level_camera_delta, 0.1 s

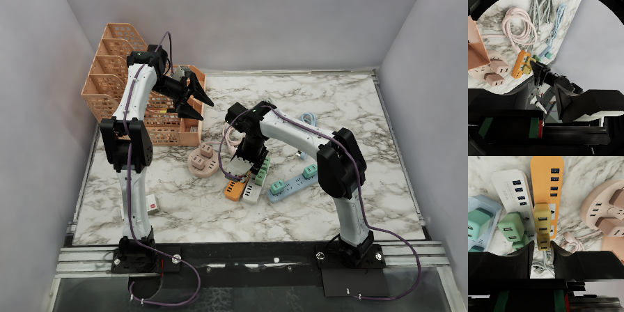R 55 871 482, -14 98 -13, -90 -7 43, 36. L -92 735 587, 82 58 0, 55 -78 28, 57. Camera 948, 0 87 50, 100 0 0

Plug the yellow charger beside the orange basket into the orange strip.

R500500500500500500501 L500500500500500500501
